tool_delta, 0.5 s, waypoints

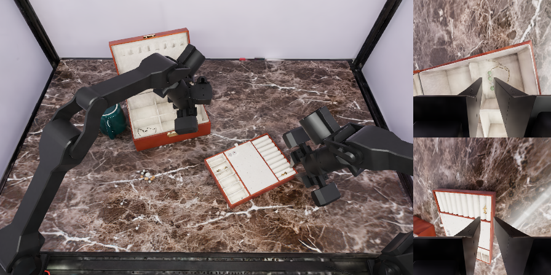R 231 650 353, -22 93 30, 39 37 -84, 19. L -44 664 563, 23 93 28, 8 27 -96, 16. Camera 721, 0 82 58, 100 0 0

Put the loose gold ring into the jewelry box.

R500500500500500500500 L511487454504504501501
